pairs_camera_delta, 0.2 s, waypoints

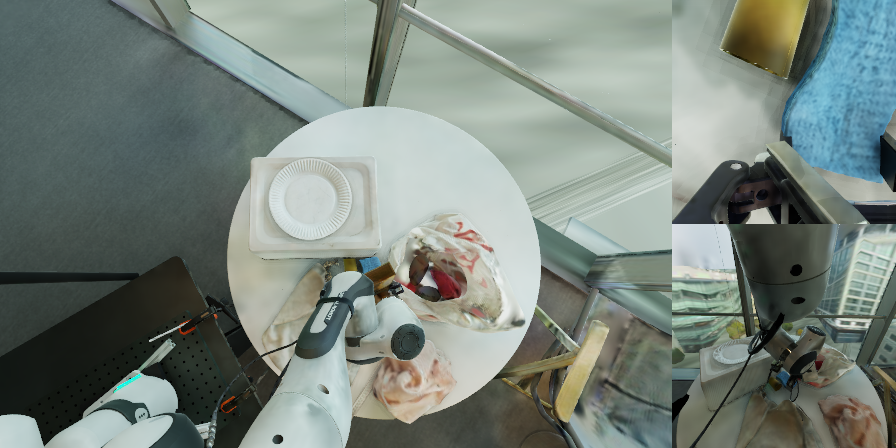R 116 199 865, -4 -6 100, 90 -44 1, 51. Camera 912, 0 -17 -99

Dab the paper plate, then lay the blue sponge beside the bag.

position x=+5 y=-3 z=+2 rotation rx=-0.1 ry=+3.6 rz=-0.6 grip=-40
